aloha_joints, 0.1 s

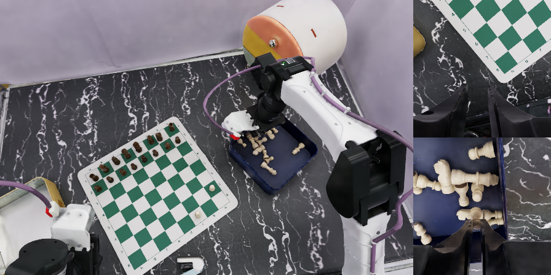R joints 11 133 116 -75 -13 -99, 441 -216 60, -8 20 -98, 94 35 0, 10. L joints -26 49 47 -54 -6 -9, 183 230 154, 56 -14 -82, -25 -97 0, 24. Camera 144 2 754, 39 -7 -92, -18 -98 0
[-0.452, 0.861, 0.819, -0.948, -0.107, -0.164, 0.26, 0.200, 2.322, 2.020, -1.317, -0.221, -1.723, 0.11]

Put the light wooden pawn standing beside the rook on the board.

[-0.452, 0.861, 0.819, -0.948, -0.107, -0.164, 0.28, 0.216, 2.288, 2.179, -1.506, -0.225, -1.705, 0.00]
